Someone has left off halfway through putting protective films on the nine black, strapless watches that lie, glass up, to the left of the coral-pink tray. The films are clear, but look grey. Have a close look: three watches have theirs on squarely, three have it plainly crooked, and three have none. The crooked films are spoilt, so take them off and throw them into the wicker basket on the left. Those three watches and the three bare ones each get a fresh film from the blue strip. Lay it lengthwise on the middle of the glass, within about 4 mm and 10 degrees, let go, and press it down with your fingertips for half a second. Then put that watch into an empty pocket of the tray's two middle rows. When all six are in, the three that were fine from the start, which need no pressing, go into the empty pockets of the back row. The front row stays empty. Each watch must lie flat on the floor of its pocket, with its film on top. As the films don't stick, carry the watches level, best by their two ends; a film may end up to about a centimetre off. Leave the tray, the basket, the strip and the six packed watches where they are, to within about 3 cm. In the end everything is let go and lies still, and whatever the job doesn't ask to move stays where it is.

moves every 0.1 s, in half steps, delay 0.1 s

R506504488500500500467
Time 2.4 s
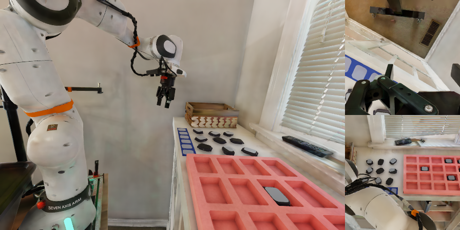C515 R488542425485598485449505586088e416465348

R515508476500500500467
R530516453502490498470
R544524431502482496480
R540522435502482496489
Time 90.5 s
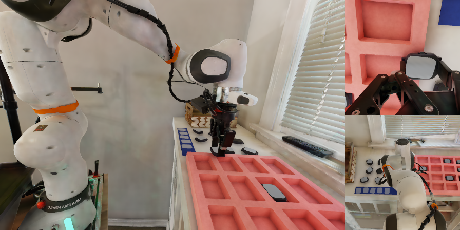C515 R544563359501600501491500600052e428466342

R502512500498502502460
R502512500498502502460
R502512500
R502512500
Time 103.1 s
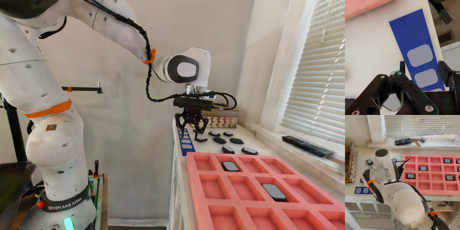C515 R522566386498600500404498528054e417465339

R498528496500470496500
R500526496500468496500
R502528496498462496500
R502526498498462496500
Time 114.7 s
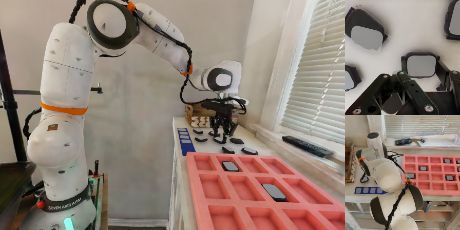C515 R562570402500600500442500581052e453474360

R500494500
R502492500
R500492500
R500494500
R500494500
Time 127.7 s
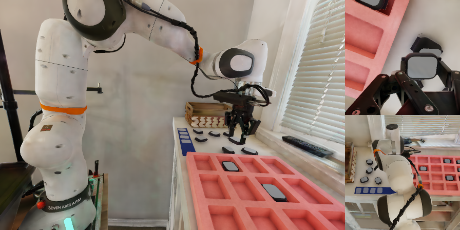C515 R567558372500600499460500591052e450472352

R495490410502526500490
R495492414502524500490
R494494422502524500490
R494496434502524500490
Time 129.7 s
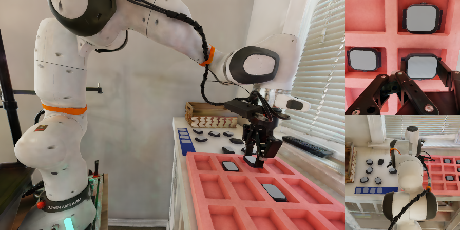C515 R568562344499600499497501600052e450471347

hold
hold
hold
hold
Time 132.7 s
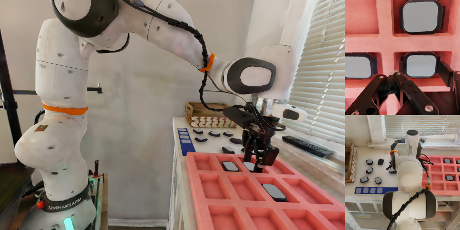C515 R569568345500600500500500600056e451472348

R498496498
R496498498
R494498498
R494498498
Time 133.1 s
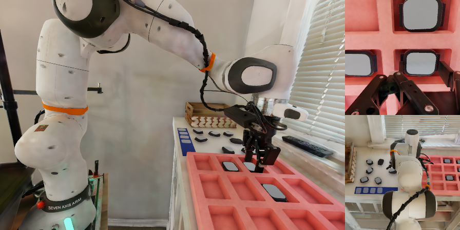C515 R569567345500600500500500600056e452472348

R496498498
hold
hold
hold
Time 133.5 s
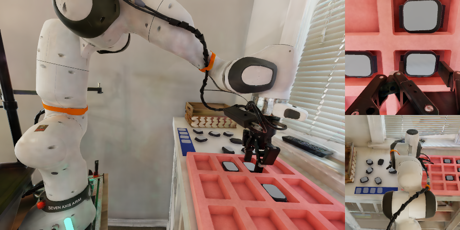C515 R569567345499600500499500600056e452472348

hold
R498492498
R498484498
R498470498
R498460498
R486450512500488498500
R473444525500478498500
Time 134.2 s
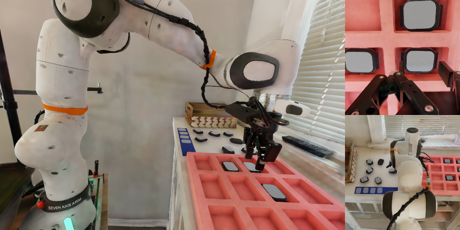C515 R569563345499600500498500600056e451472347

R452454547500466498500
R438466564500460498500
R438482562500464500500
R428496566500462500500
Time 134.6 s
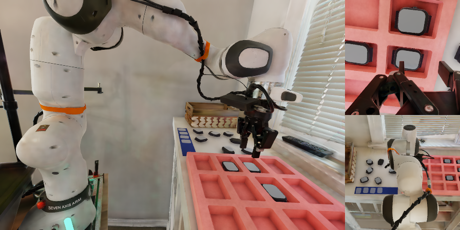C515 R565557351499600500483500599056e446470347

R424502566500460500500
R430504558500464498500
R428504562502464496500
R426502564502460496500
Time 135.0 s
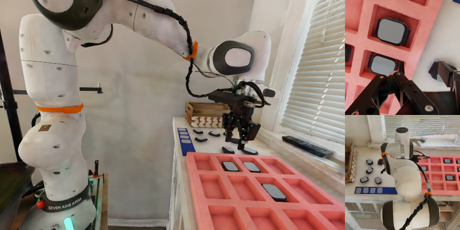C515 R556557361497600499463500593056e439468346

R434502556502464496500
R432502560502462494500
R432502564502460494500
R438504558500464492500
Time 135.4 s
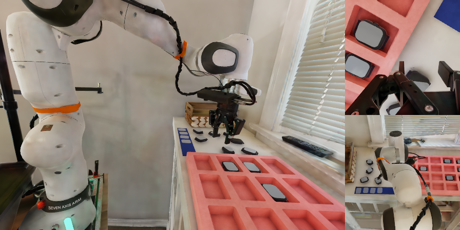C515 R547557371496600500445498584056e433467345

R438504560500462492500
R436504564502460492500
R442504556502464492500
R440502560502464492500
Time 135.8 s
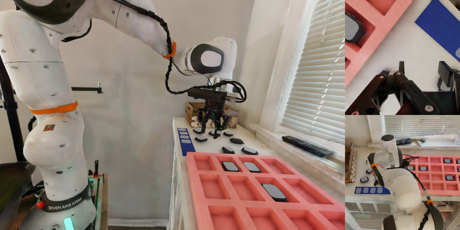C515 R538557380496600499430498572056e428466344

R438502562502460492500
R444502556502464492500
R442510558502462492500
R440516560502460492500
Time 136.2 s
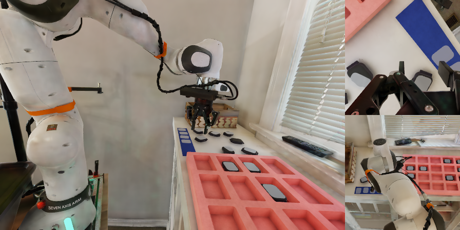C515 R530556389496600499418498557056e424465343

R446518552502466492500
R457534543504464492500
R469544529504464492500
R477550521504466492500
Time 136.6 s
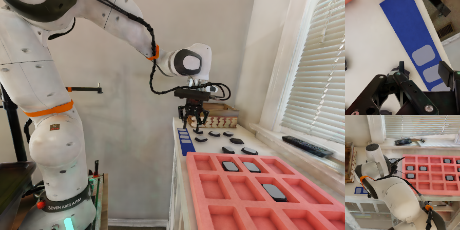C515 R524560396497600498409498541056e422465342

R484540513504476494500
R490536510504476494500
R496532508504474494500
R498530508504472494500
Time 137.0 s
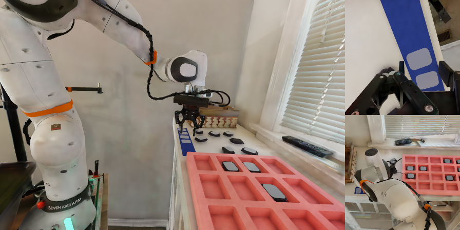C515 R521565397497600498404498528056e422465342

R500530506504476494500
R502528506504472494500
R504528506504466494500
R504526506504466494500
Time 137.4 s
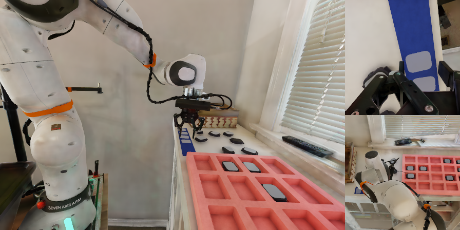C515 R521569397497600498401498513056e422465342

R504522506504470494500
R504520506504474494500
R504516504504482494500
R504512504504490494500
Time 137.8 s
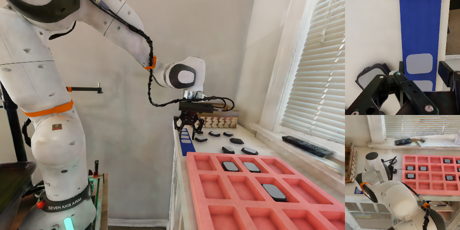C515 R521571398498600498400498499056e423465342

R504510504504496494500
R506508506504498494500
R504508506
R504508506
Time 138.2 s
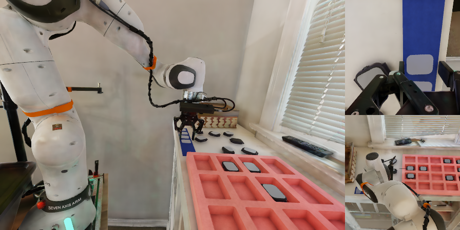C515 R521571398498600499400498497056e423465342

R502506504
hold
hold
hold
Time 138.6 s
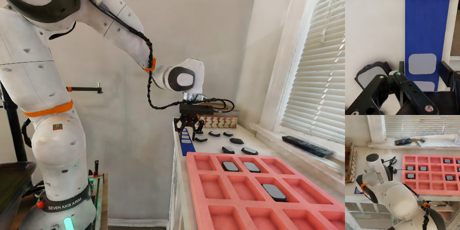C515 R522572398500600500400500497056e423465342

R498496498
R498496498
R498496498
R498498498
R498498500
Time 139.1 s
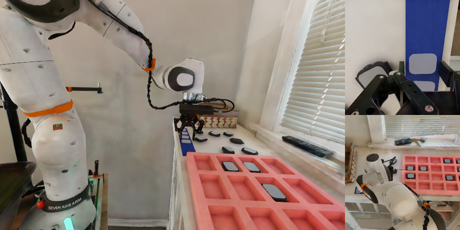C515 R522572398500600500400500497056e423465342

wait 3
R498506500498498502500
R498510498498496502500
R498512498
R500514498
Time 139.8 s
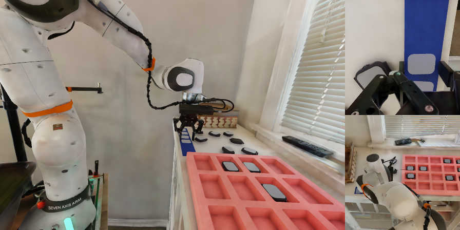C515 R521572398500600500400500496056e422465342

R504514500
R506516502
R508512502
R508510502
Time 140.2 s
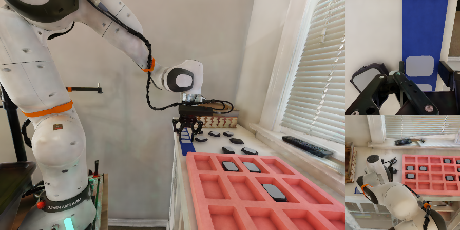C515 R520574398500600500400500495056e422465342

R508508502500500500460
R508508502500500500460
R508508502500500500460
R508512502500500500460
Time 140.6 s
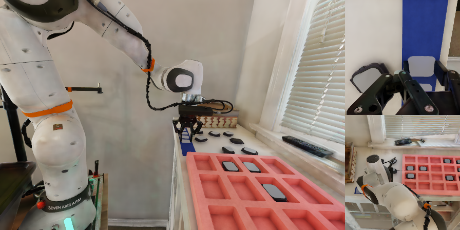C515 R520573398500600500400500495042e422465341

R508512500500500500460
R508512500500500500460
R508512500500500500460
R508512500
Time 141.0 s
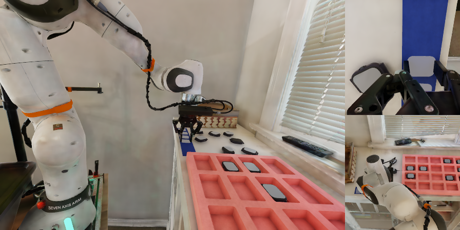C515 R520573398500600500400500495042e422465341

R508512500
R508512500
R508512500
R508496500
R508480500
R512454502500502500490
R514430502498504500490
R538426503498506502490
R560432504498508502490
R560450502498510502490
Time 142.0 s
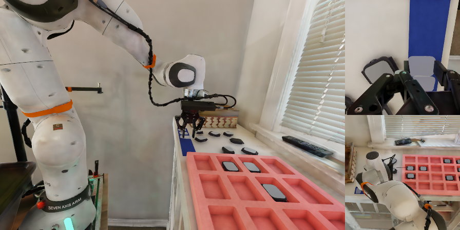C515 R525566399502600501400502496042e423465342

R574472504496510504490
R584488509496510506490
R596494511496510508490
R572494510498508508490
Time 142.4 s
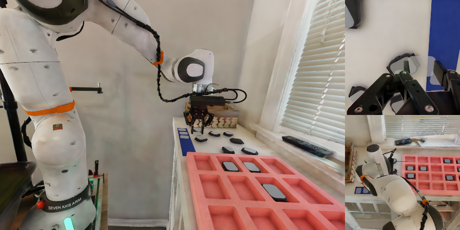C515 R536563399503600500400503500042e429466346

R576494514498508508490
R577492518500506508490
R589490519502508508490
R567490518502506508490
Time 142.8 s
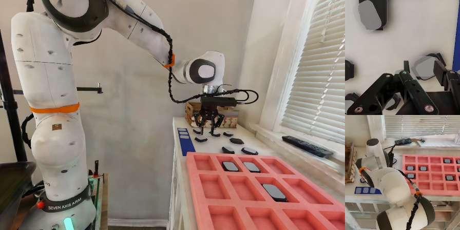C515 R546563399504600499400504503042e437468351

R572492516502506508490
R577492520502506508490
R587490521502506508490
R567492518504504508490
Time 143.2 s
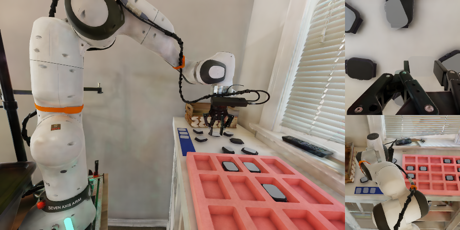C515 R559563400504600498400504506042e446471357

R571496520504506510490
R577496520504506510490
R585494523504506508490
R571494522504504508490
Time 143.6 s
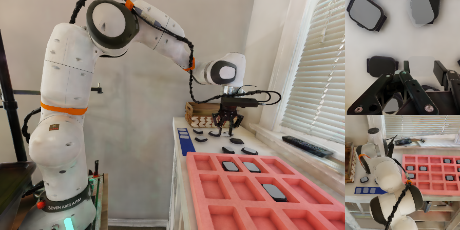C515 R570563401503600498400503509042e455476361

R563500522504506508490
R555502522504506508490
R551502520504506508490
R537500517504506508490
